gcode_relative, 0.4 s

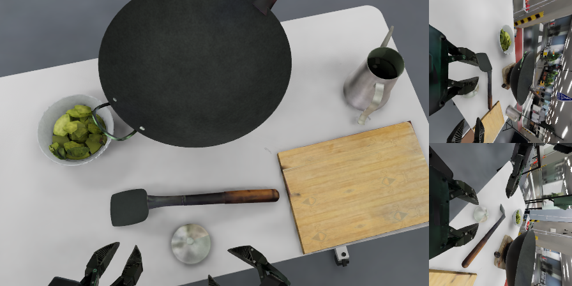R 287 -68 101, 64 52 -56, 63 -78 0, 59. L 351 105 124, 72 -41 -56, -40 -90 15, 35. Camera 221 -42 998, 33 -7 -94, -21 -98 0

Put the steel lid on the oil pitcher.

T1 G91 G1 X34.8 Y30.1 Z-30.7 A-0.3 B-0.2 C-0.2 S39.9
T2 G91 G1 X0.0 Y0.0 Z0.0 A0.0 B0.0 C0.0 S35.7
